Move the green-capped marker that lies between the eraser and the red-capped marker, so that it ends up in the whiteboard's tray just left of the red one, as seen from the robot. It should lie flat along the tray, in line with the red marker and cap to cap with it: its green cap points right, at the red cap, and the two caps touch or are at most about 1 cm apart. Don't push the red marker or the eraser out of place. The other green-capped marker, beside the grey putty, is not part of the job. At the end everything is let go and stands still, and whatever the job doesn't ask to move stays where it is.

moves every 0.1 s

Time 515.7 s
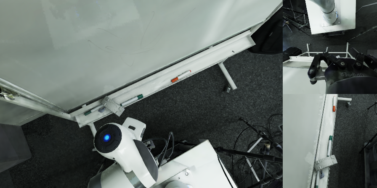C578 R495711238519597484408512463088e553644153

R500512509501506501500
R500525517503511502500
R500532521503512503500
R500531520503512502500
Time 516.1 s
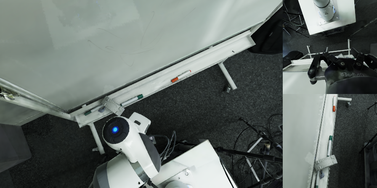C578 R495719243515598485404511475088e552643155

R499527519503513502500
R500528519503512502500
R500530520503512503500
R499529520503512503500
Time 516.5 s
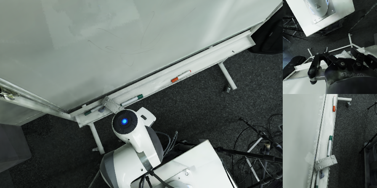C578 R495732252509599487400508496088e548642159

R499528519503512503500
R499529520503512502500
R500529520503513502500
R500528520503512502500
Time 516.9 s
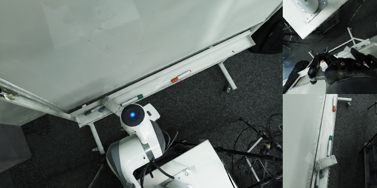C578 R496743260504599490401505514088e545641165

R500529520503512503500
R499528520503513503500
R500528519503512502500
R499529520503512502500
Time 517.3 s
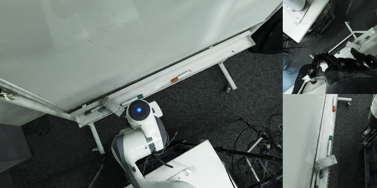C578 R496755268499600494405501532088e541640173

R499529520503512502500
R500529520503512502500
R500529520503512502500
R500528520504513502500
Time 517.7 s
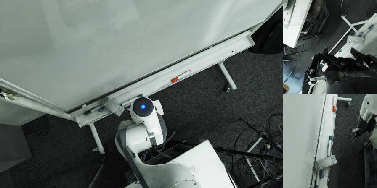C578 R496765276496600498412498547088e538640182

R500528519504512502500
R500529520503512502500
R500529521503512502500
R499527521503512502500
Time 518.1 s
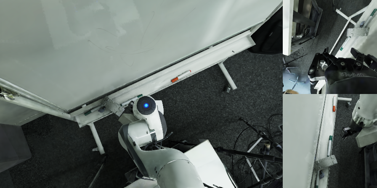C578 R496777283494600503422493562088e535641194

R499528521503512502500
R500528521503513502500
R501528521504512502500
R501528521504512502500
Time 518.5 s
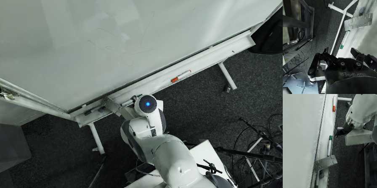C578 R497790292491599510437487576088e531647209

R500527520503512502500
R500526520503511501500
R500517514502506501500
R499512510502505501500
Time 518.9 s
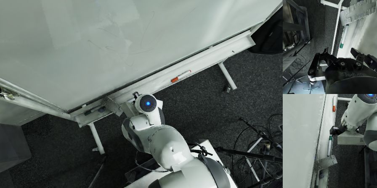C578 R497799299491599515447483583088e528652219

R500510509501506501500
R500513510502506501500
R500513509501505501500
R500508507501504501500
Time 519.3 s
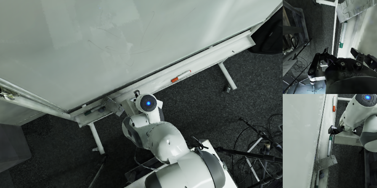C578 R497804302491598517454481587088e527655223

R500506506
R499506505501502500500
R500507505501503500500
R500506505501503500500
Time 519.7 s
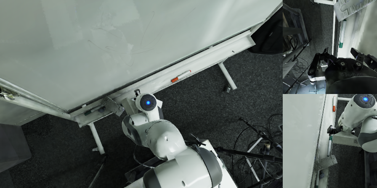C578 R497806304491598518457480588088e525657225

R500506505501503500500
R500503503
hold
hold
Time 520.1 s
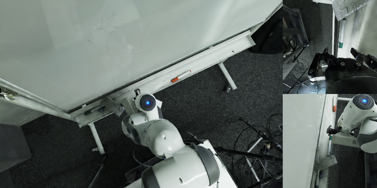C578 R497807305492598519459479589088e524658226

hold
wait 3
R487507502500500500460
R474514503500500500460
R470517504500500500460
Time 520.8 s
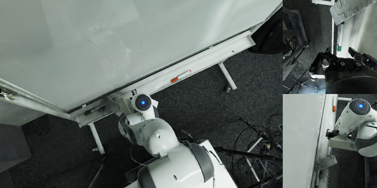C578 R490810305491598519459479589070e521660228

R475517505500500500460
R481515506500500500463
R482517505500500500473
R484518503500500500483
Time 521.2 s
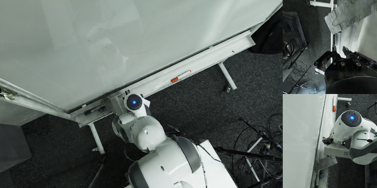C578 R482817307491598519459479589030e515666231

R492513504500500500494
R497510504
R506506508
R513504512
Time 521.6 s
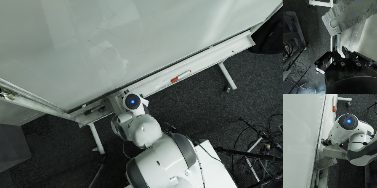C578 R482820309492598519459479589027e513670234

R516505516
R511508513
R502509507
R499507503
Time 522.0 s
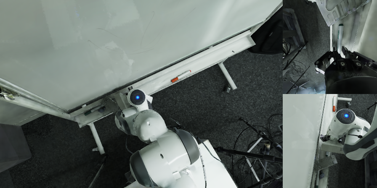C578 R486823313492598519459480589027e516672237

R498503501500500501495
R500503500500500501495
R500503500500500500474
R500502500500500500478
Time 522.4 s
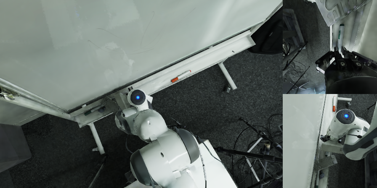C578 R486823313491598519459479589018e516673238

R499501501500500500481
R500501501500500500483
R500501501500500500483
R500501500500500500483
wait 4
R503495500
R506489500
R516482503
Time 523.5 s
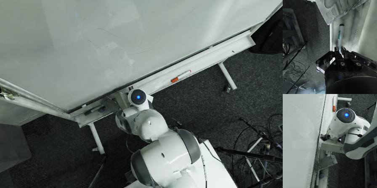C578 R488822314491598519459479589017e517672238

R523478505
R517487503
R505496500
R495501497
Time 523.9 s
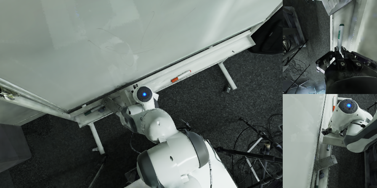C578 R493818315491598518459480589017e521668236

R497499499
R500497500
R500498500
R499498499
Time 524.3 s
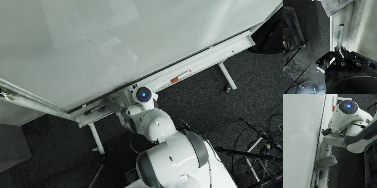C578 R493817315491598519459479589017e521668236

hold
hold
hold
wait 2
R515500505
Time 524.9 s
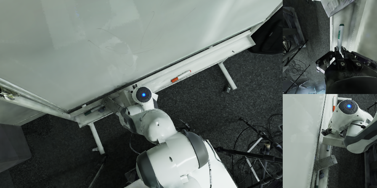C578 R493817315491598519459479589017e522668236

R528500511499498500490
R538501515
R523500511499499500490
R518501509499499499490
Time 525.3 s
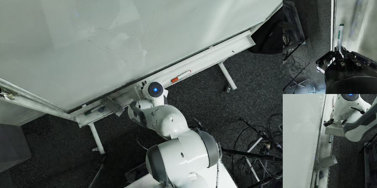C578 R506817320491598517457481588017e529668239

R521502509499498499490
R536501515498498499490
R527501512
R519501510
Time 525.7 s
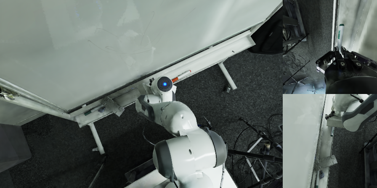C578 R517817324492599515456483588017e535669240

R518502509500498500490
R527502511
R525501511499499500490
R510500507
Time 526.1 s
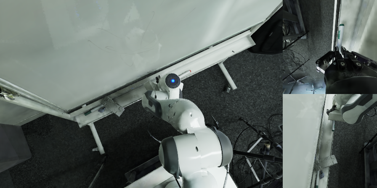C578 R526817327493599514454484587017e539670242

R505503506
R507505507
R510506507
R508504506
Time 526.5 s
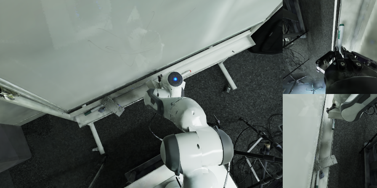C578 R530819329493599514454484587017e540672243

R504503505
R503502504
R503505504
R503506504
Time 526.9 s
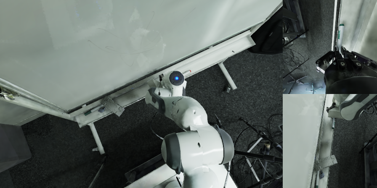C578 R531820330493599514454484587017e541673244

R501506504
R500503503
hold
hold
hold
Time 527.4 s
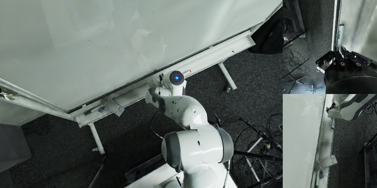C578 R531821331493599514454484587017e541674245

R500499501500500500514
R500499501500500500507
R500494500500500500508
R501489498
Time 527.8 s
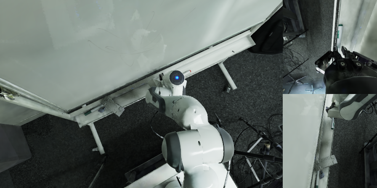C578 R531820331492599514454484587024e542673244

R503478495499500500521
R504472492499500500521
R507465485500500500540
R510462478500500500540
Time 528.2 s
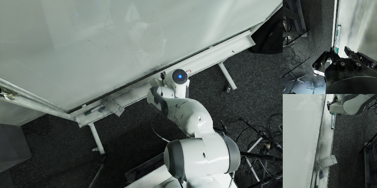C578 R533808328493599514454484587052e543665237

R515465468500500500540
R517469465499500501531
R510485477500500501522
R503496492500499500512
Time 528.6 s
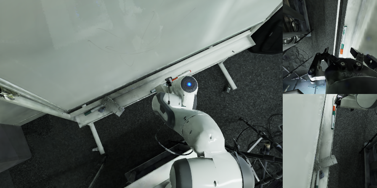C578 R539797317492599514454484587087e545655225

R497503502
R499502502
hold
hold
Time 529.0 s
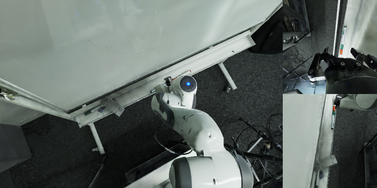C578 R538798318492599514453484587088e544655226

hold
hold
hold
hold
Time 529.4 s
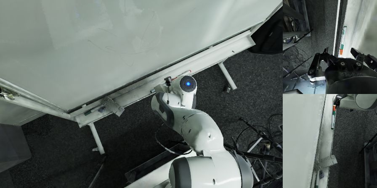C578 R538798318493599514453484587088e544655226

hold
hold
hold
hold
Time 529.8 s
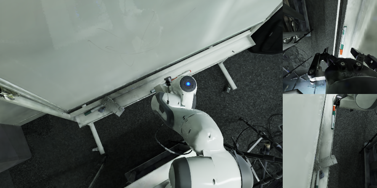C578 R538798318493599514453484587088e544655226

hold
hold
hold
hold
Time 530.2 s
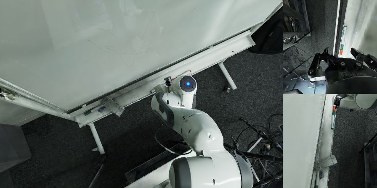C578 R538798318493599514453484587088e544655226

hold
hold
hold
hold
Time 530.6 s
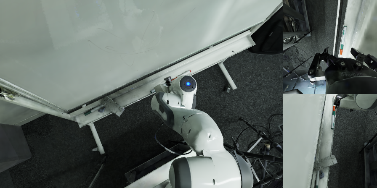C578 R538798318493599514453484587088e544655226

done
